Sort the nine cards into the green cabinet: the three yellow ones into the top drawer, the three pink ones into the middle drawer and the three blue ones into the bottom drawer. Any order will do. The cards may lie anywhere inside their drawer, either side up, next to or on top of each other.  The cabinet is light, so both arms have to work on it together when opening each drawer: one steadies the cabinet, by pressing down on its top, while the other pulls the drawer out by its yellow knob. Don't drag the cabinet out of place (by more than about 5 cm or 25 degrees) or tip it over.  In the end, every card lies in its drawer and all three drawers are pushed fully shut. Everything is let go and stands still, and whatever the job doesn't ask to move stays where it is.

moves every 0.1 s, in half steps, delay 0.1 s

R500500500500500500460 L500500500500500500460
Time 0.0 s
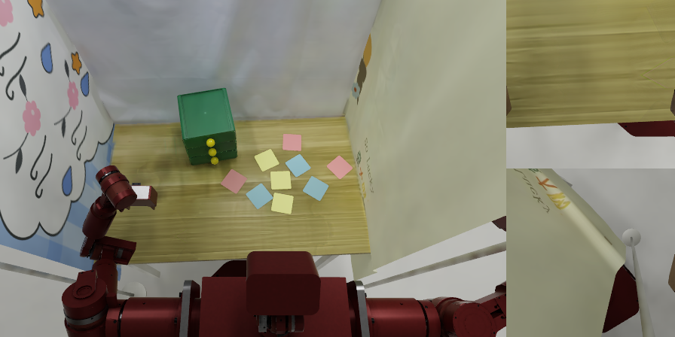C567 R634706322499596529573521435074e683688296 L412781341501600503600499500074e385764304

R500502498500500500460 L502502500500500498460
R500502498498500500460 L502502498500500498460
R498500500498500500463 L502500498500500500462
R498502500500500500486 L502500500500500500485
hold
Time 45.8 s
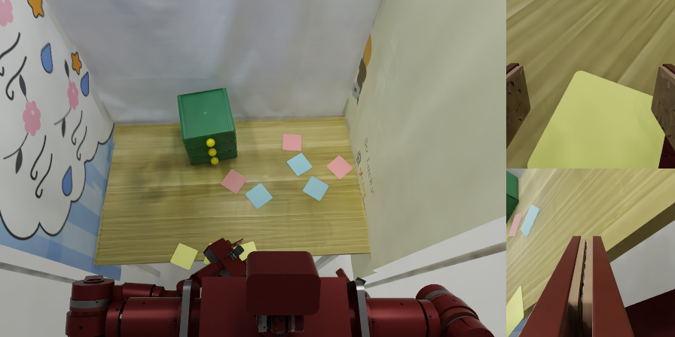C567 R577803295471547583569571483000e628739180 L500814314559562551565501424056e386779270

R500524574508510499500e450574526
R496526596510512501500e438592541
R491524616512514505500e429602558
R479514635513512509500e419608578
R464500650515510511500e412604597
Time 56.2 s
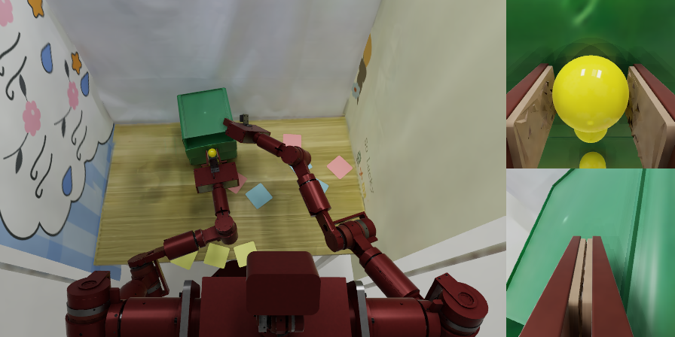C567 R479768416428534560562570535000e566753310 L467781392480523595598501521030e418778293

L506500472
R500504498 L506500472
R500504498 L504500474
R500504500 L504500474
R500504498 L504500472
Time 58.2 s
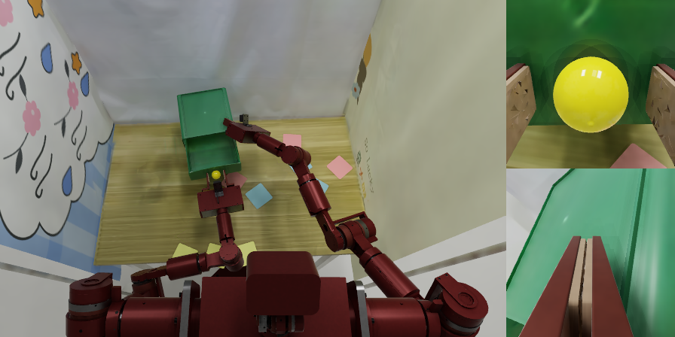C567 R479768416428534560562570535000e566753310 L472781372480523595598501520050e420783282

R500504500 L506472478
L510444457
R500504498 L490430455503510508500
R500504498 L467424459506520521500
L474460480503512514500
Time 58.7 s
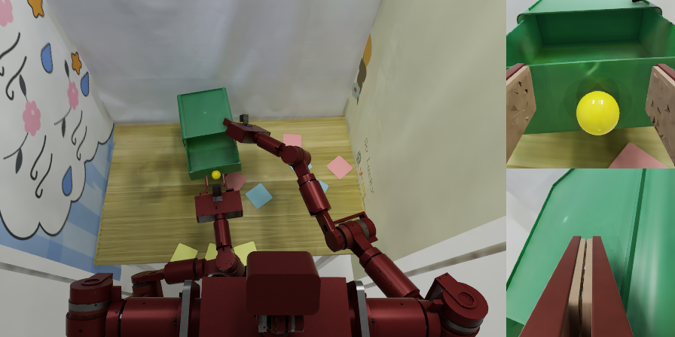C567 R479768416428534560562570535000e566753310 L470766362486519597599509513050e419783281

L492492497
R500504500 L500500500
R500504500
R500504498
R500504498
R500504498
R500504500
R500504500 L500504500e498502496
R500504498 L498514502496504506500e491504489
R502504498 L498530502491510511500e482506478
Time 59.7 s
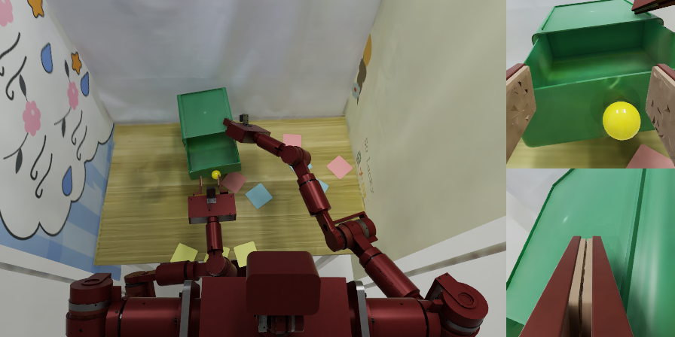C567 R479768417428534560562570535000e566752310 L468766362487520597599512510050e414783279

R502504498 L496544500487514517500e471508468
R500504500 L492556497484520523500e463508459
R500504500 L491564493484524525500e454508448
L489570487482528525500e451506442
R500504498 L488572481482532527500e447502435
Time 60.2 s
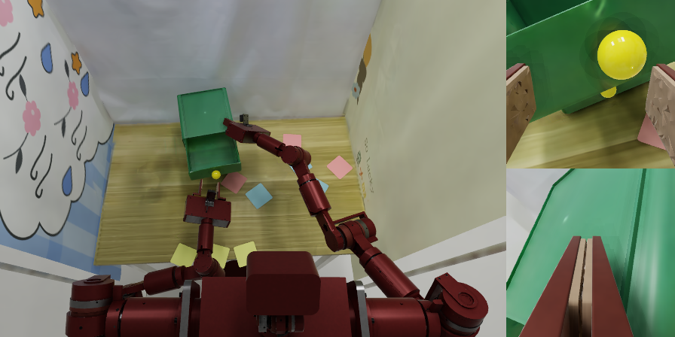C567 R479768416428534560562570535000e566753310 L467781361501533594593533487050e404785268

R500504498 L484570473486534527500e444496429
R500504498 L481566464488536527500e440490425
R500504500 L479560458490538527500e438484423
R500504500 L480550454494540524500e436476423
R500504498 L478538450498540522500e436468423
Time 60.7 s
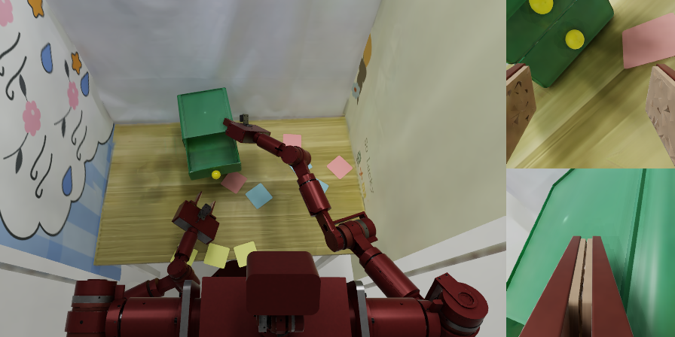C567 R479768417428534560562570535000e566753310 L462798352524545586570553452050e388781249

R500504498 L476526446502540520500e438462425
R500504498 L478512444507540517500e440456429
R500504498 L478500446511536515500e443452435
R500504500 L478490450513534515500e448452444
R500504500 L482482452515532513500e454450450
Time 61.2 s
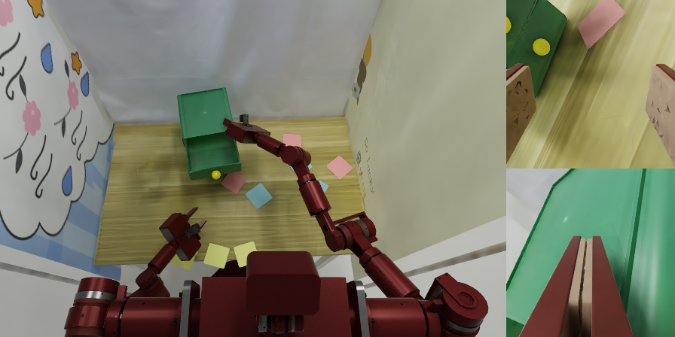C567 R479768416428534560562570535000e566753310 L456799338546545577538568437050e373770231

L483478457515528509500e459452457
R502504498 L485474463515524507500e463454465
R500504498 L488474469514520505500e470460473
R500504498 L492476475514516505500e476468480
R500504500 L493482481510510503500e483476487
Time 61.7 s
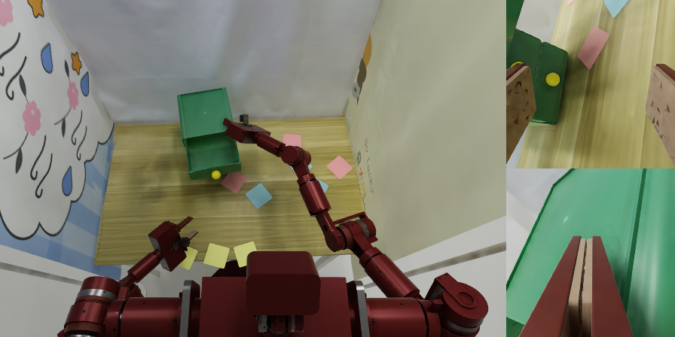C567 R479768416428534560562570535000e566753310 L453792329560537571519579442050e364760222

R500504500 L495490490506506502500e491486491
L498498496e496496498
R500504498
R500504498
R500504498
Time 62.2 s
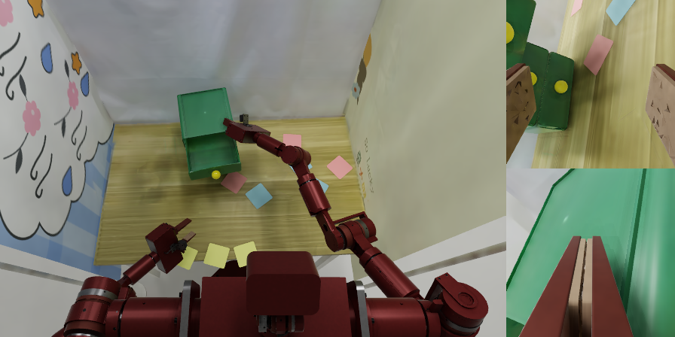C567 R479768416428534560562570535000e566753310 L453791327561536571517581444050e362757220

R502504500
R500504498
R500504498
R502504500
R500504500
R500504498 L498504496500502502500e496496500
R500504498 L493518481501506508500e493486489
R500504498 L485534465505512514500e492476475
R500504498 L476544450509518517500e491464465
R500504500 L471550435510522519500e487454459
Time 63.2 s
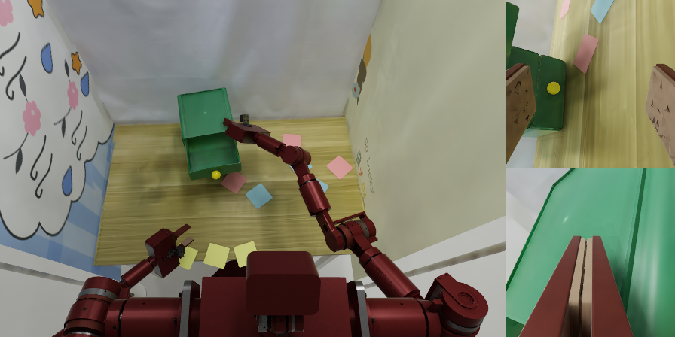C567 R479768416428534560562570535000e566753310 L450797320564539566503585447050e360751216

L464552423512524523500e485446459
R500504500 L459550414514524523500e487440457
R500504498 L455544412516526521500e487438461
R500504498 L453532416515522517500e486438469
R500504498 L456522420515520515500e488442475
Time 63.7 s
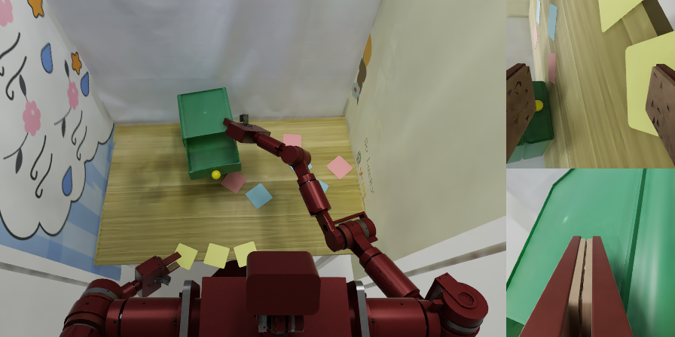C567 R479768417428534560562570535000e566753310 L438809298570543557474589464050e357737207

R500504498 L461516433513516513500e490450481
R500504498 L470510449509512511500e493462487
R500504500 L482504470504508504500e497478494
R500504500 L493502489e498492498
R500504498
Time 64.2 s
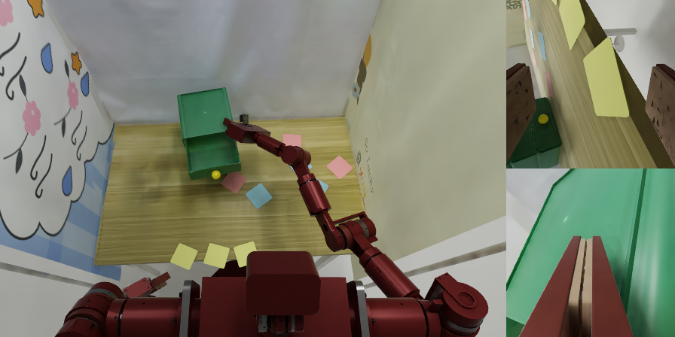C567 R479768417428534560562570535000e566753310 L432811287572545553464590474050e355728203

R500504498
R500504498
R500504498
R500504500
R500504500
R500504498
R500504498
R502504498 L502502500502500498500e504506496
R502504498 L506514502504498494500e514524495
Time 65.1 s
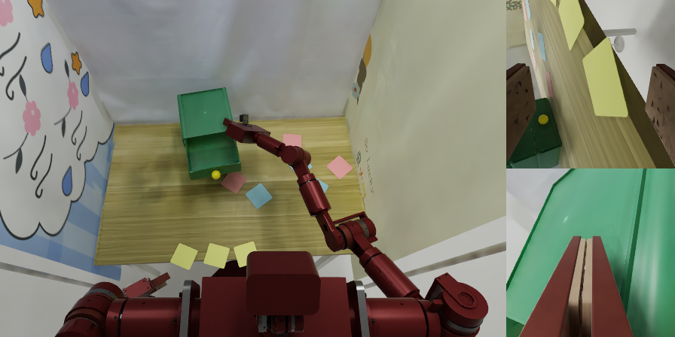C567 R479768416428534560562570535000e566753310 L432812287572544553464590474050e356731203

R500504500 L511528509507498489500e524548498
R500504500 L519536514511498485500e534568503
R500504498 L528538520516498481500e541582511
R500504498 L536538527516498475500e549592520
L541532533518500475500e552594530
